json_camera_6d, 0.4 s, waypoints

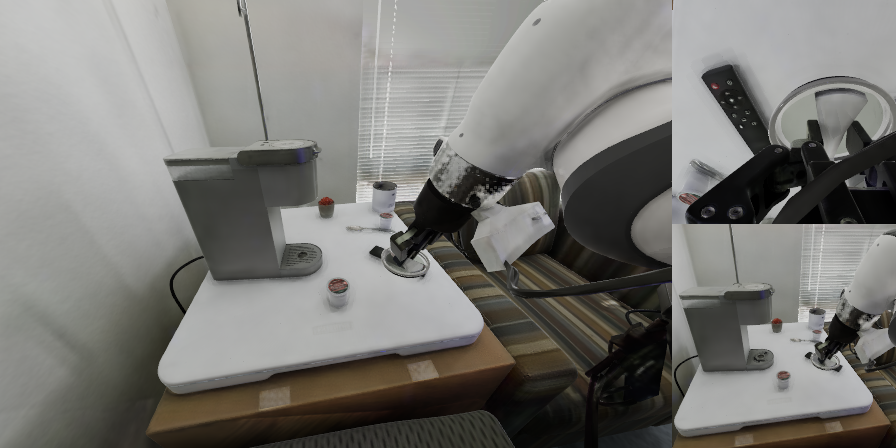R 131 62 401, -17 65 74, -84 30 -45, 25. Camera 375, -2 -86 -50
{"arm": {"position": [0.131, 0.062, 0.401], "rotation": [0.513, 0.697, -0.500, -0.842, 0.297, -0.450], "gripper": 0.025}}

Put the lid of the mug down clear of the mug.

{"arm": {"position": [0.130, 0.117, 0.412], "rotation": [0.469, 0.719, -0.512, -0.868, 0.268, -0.419], "gripper": 0.000}}
